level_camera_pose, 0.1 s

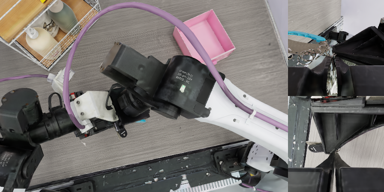R -58 512 47, -59 75 -28, -39 3 92, 2. L -77 517 37, 82 43 37, 43 -90 9, 7. Camera 764, 0 98 18, 100 0 0
R485628262441575472461503592002 L481629259582543537543410509007

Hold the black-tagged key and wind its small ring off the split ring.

R486628263441576474462502592000 L481629259582543538543410509000
